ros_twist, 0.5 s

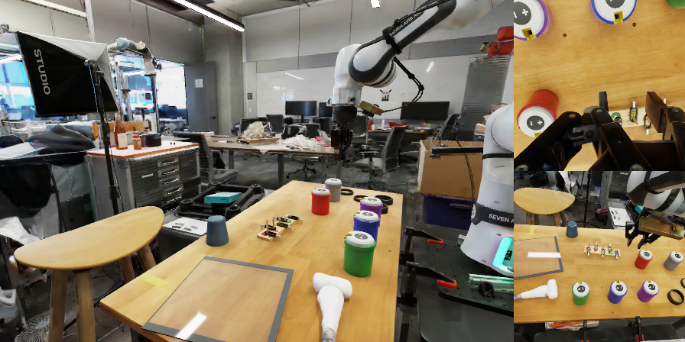R 416 -53 268, 2 10 -99, 17 98 10, 36. Camera 251 832 426, 46 -86 -23, -88 -48 -1

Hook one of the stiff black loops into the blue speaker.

twist: {linear: {x: 0.079, y: 0.031, z: -0.090}, angular: {x: -0.06, y: 0.00, z: 0.04}}
gripper: {position: 0.037}
